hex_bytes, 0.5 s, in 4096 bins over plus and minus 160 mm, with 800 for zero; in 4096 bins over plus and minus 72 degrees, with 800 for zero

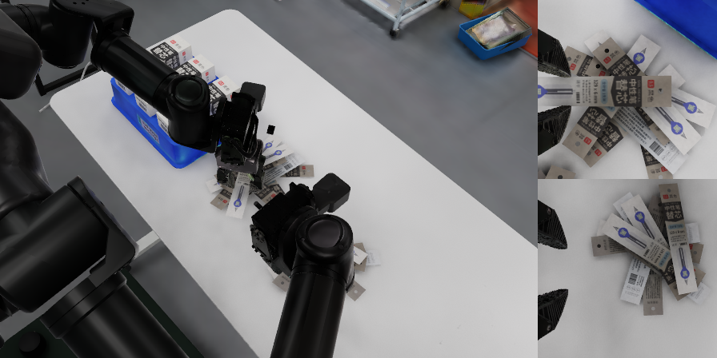R 42 951 478, 8 99 7, 68 0 -73, 46. L -52 1002 722, -1 99 13, 97 4 -22, 34. Camera 1064, 0 80 60, 100 -1 0

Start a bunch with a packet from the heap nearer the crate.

8008008008008008008405B56998037977C5C4EB3B
